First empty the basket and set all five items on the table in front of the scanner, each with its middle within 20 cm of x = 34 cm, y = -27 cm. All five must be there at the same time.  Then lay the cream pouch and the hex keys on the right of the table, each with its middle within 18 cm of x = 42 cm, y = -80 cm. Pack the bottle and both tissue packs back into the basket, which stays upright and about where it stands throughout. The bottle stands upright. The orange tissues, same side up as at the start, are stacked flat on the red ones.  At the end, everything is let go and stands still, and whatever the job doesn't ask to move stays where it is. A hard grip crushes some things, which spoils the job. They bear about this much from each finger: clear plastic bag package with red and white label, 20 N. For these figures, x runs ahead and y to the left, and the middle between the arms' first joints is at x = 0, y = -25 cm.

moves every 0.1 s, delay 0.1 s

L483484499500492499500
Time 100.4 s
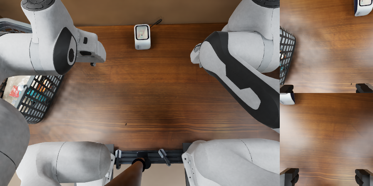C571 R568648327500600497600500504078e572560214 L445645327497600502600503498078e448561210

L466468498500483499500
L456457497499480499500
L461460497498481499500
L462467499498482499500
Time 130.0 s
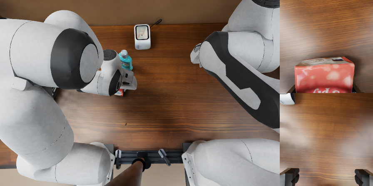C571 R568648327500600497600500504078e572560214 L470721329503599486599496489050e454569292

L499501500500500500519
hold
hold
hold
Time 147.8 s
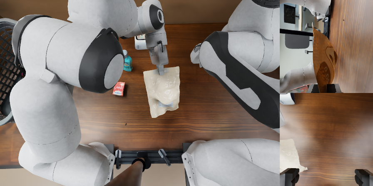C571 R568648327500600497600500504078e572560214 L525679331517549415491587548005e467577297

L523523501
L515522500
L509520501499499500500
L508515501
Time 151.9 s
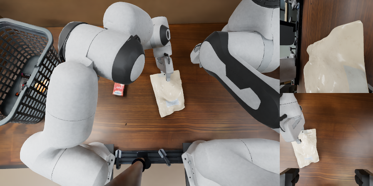C571 R568648327500600497600500504078e572560214 L532703341517561422487579560076e475591305

L483439497
L469455495502497501500
L462460496503496501500
L457460495504497501492
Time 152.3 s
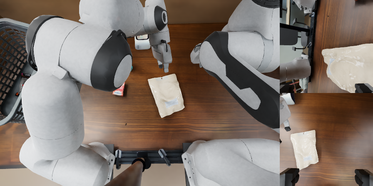C571 R568648327500600497600500504078e572560214 L521680340519564425484577562076e467575294

L456461494504497501492
L456463495504497501500
L456463495504497501500
L457465495503497501500
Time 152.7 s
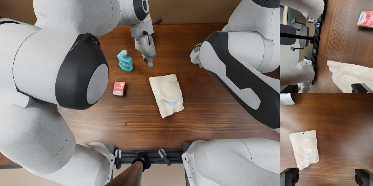C571 R568648327500600497600500504078e572560214 L503664339521569430480573565067e458564281

L459468495503497501500
L463477495503498501500
L467482496503498501500
L471484496502498500500
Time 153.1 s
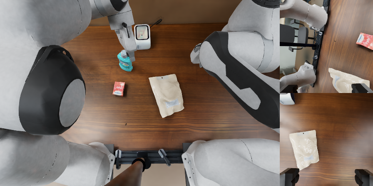C571 R568648327500600497600500504078e572560214 L487652338522572434476569568067e452558270

L470486497503498500500
L467487497504498500500
L467489495505498499500
L467492495506498499500
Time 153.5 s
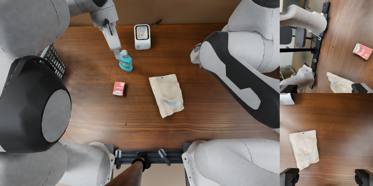C571 R568648327500600497600500504078e572560214 L474647337525575439474566571067e448555263

L466494496506498499500
L467495496506498499500
L467497497506498498500
L466499497507498498500
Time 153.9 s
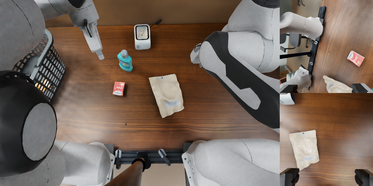C571 R568648327500600497600500504078e572560214 L459644336528580447473560576067e445554255

L465500496507497499500
L465500496506498499500
L467500496506498499500
L467501497506498499500
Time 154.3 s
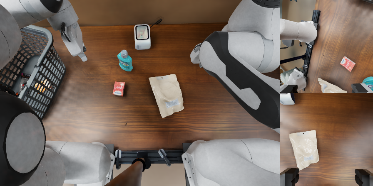C571 R568648327500600497600500504078e572560214 L443644335531584456471552580067e443553249

L466502497507498498500
L466501496506498498500
L466501496506498499500
L467501497506498499500
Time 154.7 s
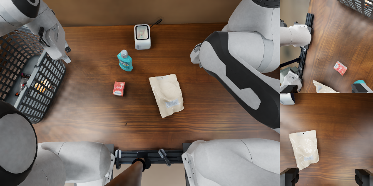C571 R568648327500600497600500504078e572560214 L430644334534587464469546583067e441553246

L467501497507498499500
L466501496506498499500
L467501496506498499500
L467500497506498498500
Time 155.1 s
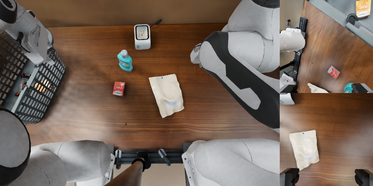C571 R568648327500600497600500504078e572560214 L414644333536590474467538586067e439553244

L466500498506498498500
L466501498506498499500
L466502500506498499500
L467501499506498498500
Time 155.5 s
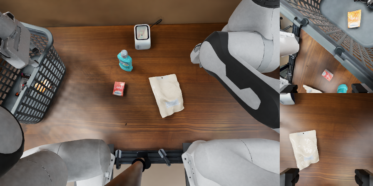C571 R568648327500600497600500504078e572560214 L399644332538591484465531588067e438554245

L466501499507497498500
L466502499507497498500
L467503499506498498500
L468509499507498498500
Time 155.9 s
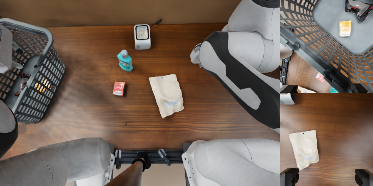C571 R568648327500600497600500504078e572560214 L386644331540591492462524589067e436554247

L470515500508497498500
L471519499509497498500
L477524500507498499500
L483529501505499501500
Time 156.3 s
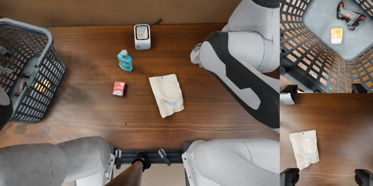C571 R568648327500600497600500504078e572560214 L373651330542591504459515590067e432555254

L488533502503499501500
L492535500504498501500
L496535500504499501500
L501536500504499501500
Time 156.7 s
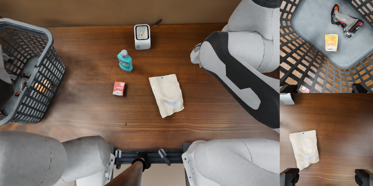C571 R568648327500600497600500504078e572560214 L370666330540591509458510590067e430557262

L501536501503499501500
L500536501503499501500
L500535501503499501500
L500532501504499501500
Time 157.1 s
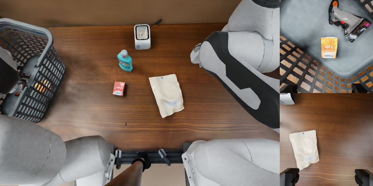C571 R568648327500600497600500504078e572560214 L370680330539591512457506590067e428560269

L500528500503499501500
L500522500
L500517500502499500500
L499513501
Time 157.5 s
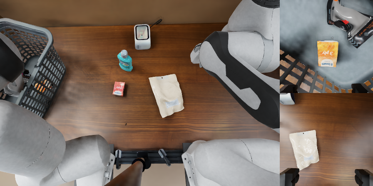C571 R568648327500600497600500504078e572560214 L370690330538591515457503590067e425563276

L499511500
L500510500501500501500
L500508501
L501508500502499500500
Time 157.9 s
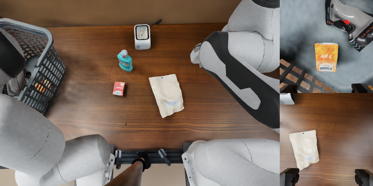C571 R568648327500600497600500504078e572560214 L370694331537592516457502590067e424565279

L500508499
L500508499
L500506500
L500502501
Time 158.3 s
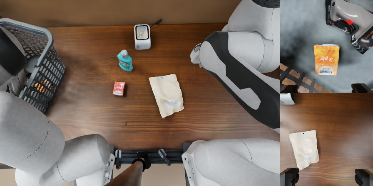C571 R568648327500600497600500504078e572560214 L370697331537591517456501590067e423566280

hold
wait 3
L501516500
L501528501
L500533501500501501500
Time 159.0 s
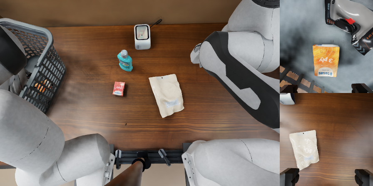C571 R568648327500600497600500504078e572560214 L370702330537591517456501590067e422568283

L499523504
L499507502
L499507500
L499510500
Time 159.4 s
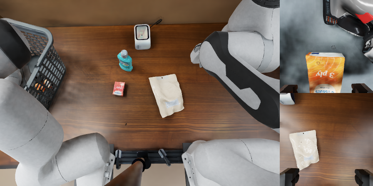C571 R568648327500600497600500504078e572560214 L370709331537591517457500590067e420572289

L499513501
L499511502
L499507502
L500506500500501500500
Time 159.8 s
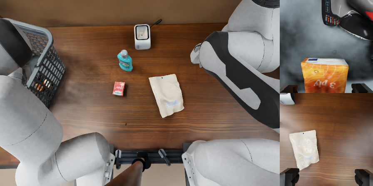C571 R568648327500600497600500504078e572560214 L370713331537591517457500590067e418575291

L500508500
L499508501
L499506501
L499502501500500500473
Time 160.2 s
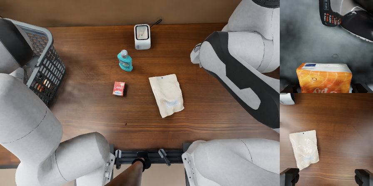C571 R568648327500600497600500504078e572560214 L370716331537591517458501591060e418576292

L499500500500500500473
L500500500500500500488
L500500500500500500492
L500500500500500500493
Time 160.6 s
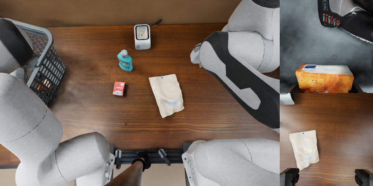C571 R568648327500600497600500504078e572560214 L370716331537591517458501591048e419574290

L500500500500500500493
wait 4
L501475500500502500490
L503451500500503500490
L505433498500503500490
L505437495500504500504
L505445496499504500500
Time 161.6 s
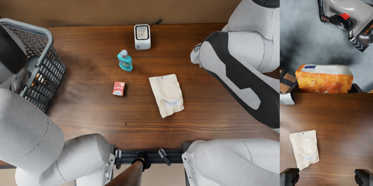C571 R568648327500600497600500504078e572560214 L371693331538591516463499593048e424565278

L504444499499503500500
L505441498499504500490
L505442496499504500490
L507443497498504499504
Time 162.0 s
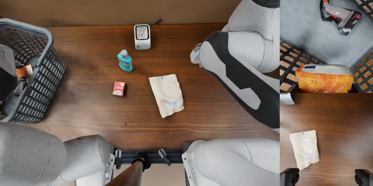C571 R568648327500600497600500504078e572560214 L373669331538591514468499595048e430557260

L509443499499504500500
L521448498499509500500
L534454497499515500490
L536472497499518500490
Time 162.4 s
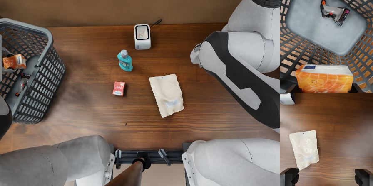C571 R568648327500600497600500504078e572560214 L383645331541591506486499599048e436554246

L529486498499518501504
L528498497499519500500
L533497498499519500500
L536497498500518500490
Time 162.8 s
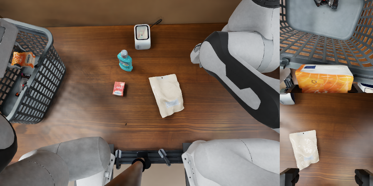C571 R568648327500600497600500504078e572560214 L395643330541591495512500599048e438554240

L534499496500518500490
L533503496500518500504
L534504498500518500500
L534506498500518500500
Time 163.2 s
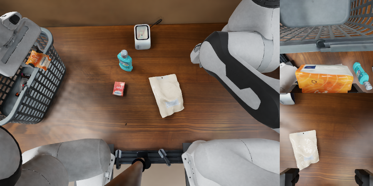C571 R568648327500600497600500504078e572560214 L411644330538591483542500591048e440554237

L533508497500518501490
L532511497500516501490
L532512498500515500504
L530515498500514500500
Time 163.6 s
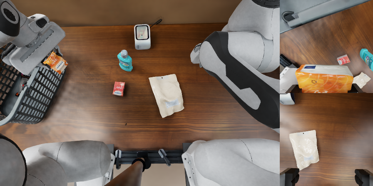C571 R568648327500600497600500504078e572560214 L424647329533591475561500579048e441554237

L529517498500512501500
L529518499500511501490
L528520499500511500490
L527521500500511500504
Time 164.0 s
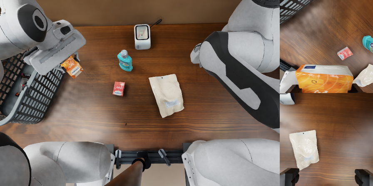C571 R568648327500600497600500504078e572560214 L436654328527591469574500567048e442553239

L527523500500511500500
L527524500500510500500
L526524500500510499490
L525524499500510500490
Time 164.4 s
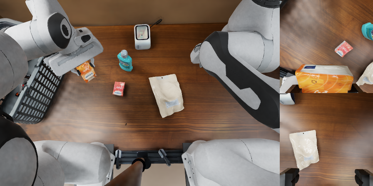C571 R568648327500600497600500504078e572560214 L447664328522591465584500554048e443553245

L526523499500510500504
L527523499500510500500
L525524500500510500500
L525524500500510500490
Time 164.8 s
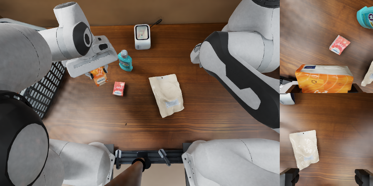C571 R568648327500600497600500504078e572560214 L458674328516591462592501539048e446554252

L526524500500510499490
L526523500501510499504
L526524500501510500500
L526524500500510500500
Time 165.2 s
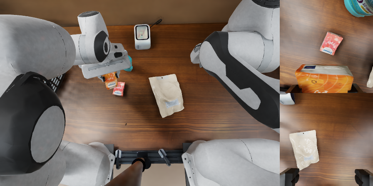C571 R568648327500600497600500504078e572560214 L470685327509591460597500522048e450556263

L526523500500510500490
L525523501500510500490
L525523500500510500504
L526524500500510500500
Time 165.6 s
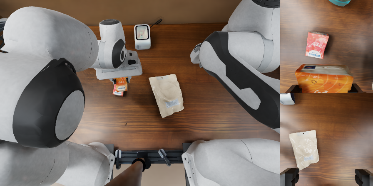C571 R568648327500600497600500504078e572560214 L480694327504591459600500509048e455559271

L525524501500510500500
L525524501500511501490
L524524501500511501490
L518527501500507501504
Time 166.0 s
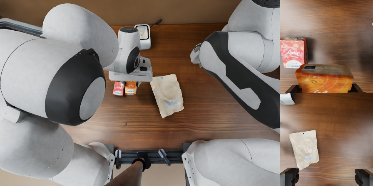C571 R568648327500600497600500504078e572560214 L492705327496591459600500491048e462565282

L510527501500504500500
L504524501
L505518501500502500490
L506513501
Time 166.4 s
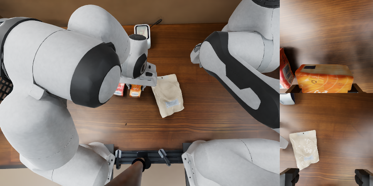C571 R568648327500600497600500504078e572560214 L494714327495591459599500488048e466569288

L503511501501501500504
L500510501
L499509500
L499508500500501501490
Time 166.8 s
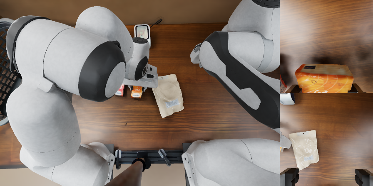C571 R568648327500600497600500504078e572560214 L495718327495591459599500487048e467572291

L500507501
L500507501500500501504
L500508501
L499505500
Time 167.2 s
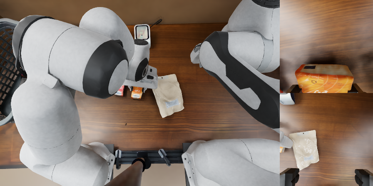C571 R568648327500600497600500504078e572560214 L495721327495591459599500487048e468574293

L500502501500500500490
hold
L500499500500500500504
L499500500
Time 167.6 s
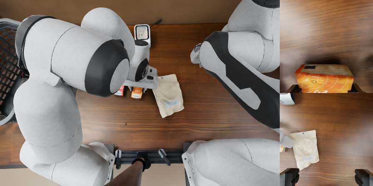C571 R568648327500600497600500504078e572560214 L495721327495591459599500487048e468574294

hold
L499500500500500500524
L500500499500500500524
L500500499500500500515
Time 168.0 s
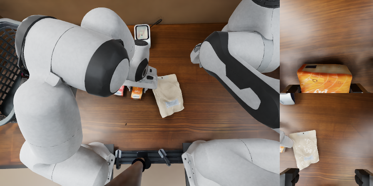C571 R568648327500600497600500504078e572560214 L495721327495591459599500487073e468574294

hold
hold
hold
hold
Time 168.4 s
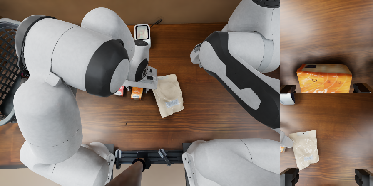C571 R568648327500600497600500504078e572560214 L495721327495591459599500487071e467572291

hold
L499475500
L498450500
L486436500500497501500
L475444499499493502500
L462460499498491502500
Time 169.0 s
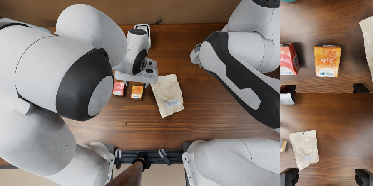C571 R568648327500600497600500504078e572560214 L488697327496591458600501494071e459561276

L458462500499490502500
L456461499499490503460
L456460498499490503460
L457461499498490503460
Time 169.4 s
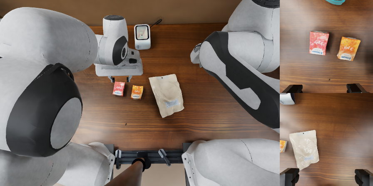C571 R568648327500600497600500504078e572560214 L470681327501590457599504510022e451555261

L456461500499490503473
L455462500499490503495
L456461500499490503500
L457464500498490503506
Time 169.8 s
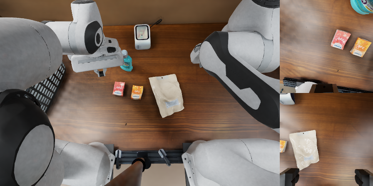C571 R568648327500600497600500504078e572560214 L452664326505590456596507526001e445553249

L457467500498490503505
L462476500498492503505
L466482500499493503505
L469485501499494503500
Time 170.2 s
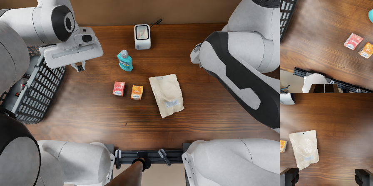C571 R568648327500600497600500504078e572560214 L437655326508589456592510537001e443553243

L467486501501492503500
L465487501502490503500
L466489499503490503500
L465492500503490503500
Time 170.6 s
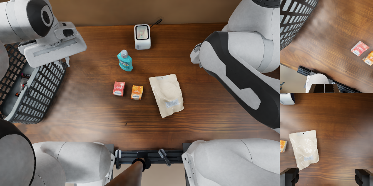C571 R568648327500600497600500504078e572560214 L425650327511591459586511549001e442553241

L464493501503490504500
L464495501503490504500
L465497501503490503500
L464499501504490503500
